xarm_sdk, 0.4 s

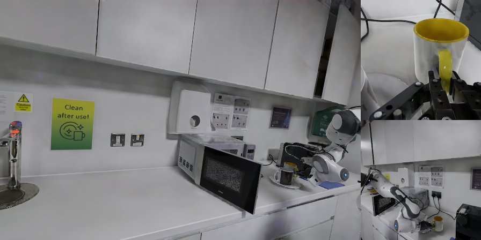R 528 -429 71, 87 -33 -36, -35 -94 1, 14. Camera -121 960 484, 86 -49 -10, -48 -87 12
arm.set_servo_cartesian([528.4, -428.7, 71.5, 177.7, -69.0, -18.2])
arm.set_gripper_position(137)

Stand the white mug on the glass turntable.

arm.set_servo_cartesian([529.7, -424.6, 87.0, 179.8, -69.5, -20.1])
arm.set_gripper_position(0)
